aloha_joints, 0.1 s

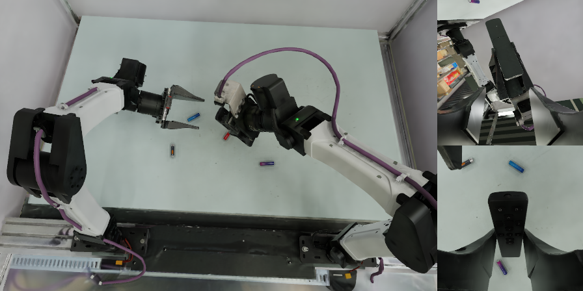R joints 39 91 65 -20 -17 -22, 299 -14 140, 34 64 -68, 92 -39 9, 38. L joints -8 105 65 -33 69 -87, 314 91 169, -3 -94 -34, 93 -15 34, 64. Camera -27 21 821, 36 1 -93, 5 -100 1
[-0.141, 1.838, 1.130, -0.573, 1.208, -1.518, 0.69, 0.680, 1.594, 1.143, -0.346, -0.296, -0.391, 0.41]

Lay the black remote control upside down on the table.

[-0.141, 1.838, 1.130, -0.573, 1.208, -1.517, 0.69, 0.707, 1.539, 1.089, -0.189, -0.360, -0.637, 0.00]
